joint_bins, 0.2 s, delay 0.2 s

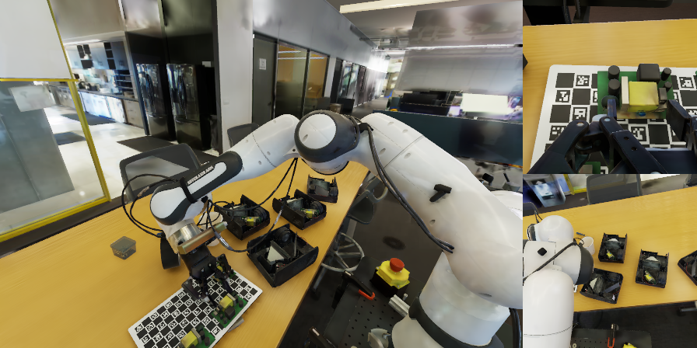R joints -7 63 37 -78 -14 85 29, 444 233 39, -78 -4 -62, -5 100 1, 49. Camera 117 462 603, 59 -68 -42, -74 -67 4

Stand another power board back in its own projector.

128 128 127 128 129 128 128 147
